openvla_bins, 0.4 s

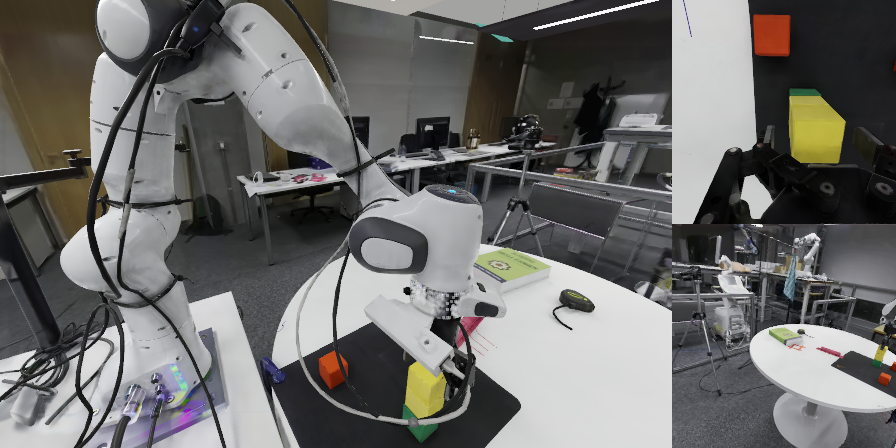R 163 275 487, 2 93 37, -54 -30 79, 86. Camera 575, -3 -93 -37

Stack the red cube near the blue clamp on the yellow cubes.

112 113 95 128 128 128 255
